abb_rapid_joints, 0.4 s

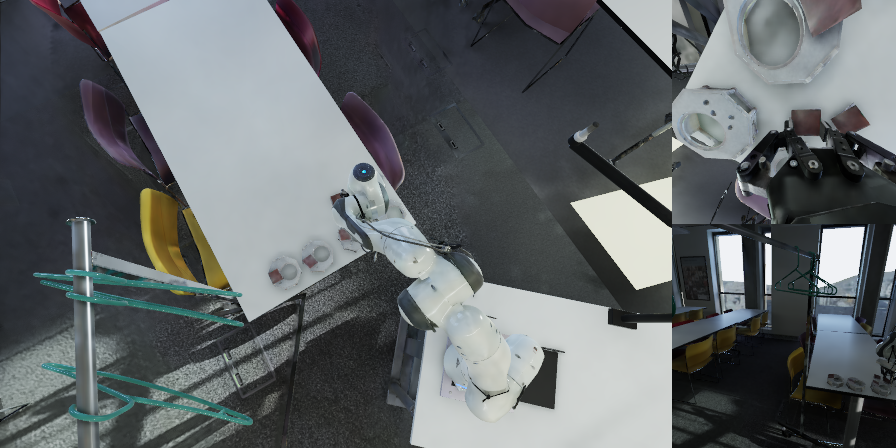R joints -30 50 -18 -90 21 138 38, 492 -500 24, 2 -1 -100, 99 -10 2, 43. Camera 469 -36 1442, 6 -25 -97, -98 -22 0
MoveAbsJ [-30.4,49.7,-17.7,-90.0,21.2,137.6,37.6], vmax, fine, tool0;
g_MoveTo 43.1;

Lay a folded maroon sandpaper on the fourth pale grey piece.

MoveAbsJ [-30.7,40.9,-17.7,-95.8,17.0,134.1,24.9], vmax, fine, tool0;
g_MoveTo 3.4;
